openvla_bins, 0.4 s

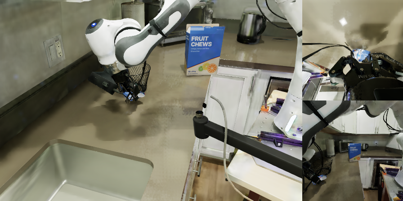R -84 -20 1000, 28 63 73, -71 -38 59, 56. Camera 540, 0 -86 -52

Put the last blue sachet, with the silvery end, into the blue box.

173 92 127 154 113 115 48
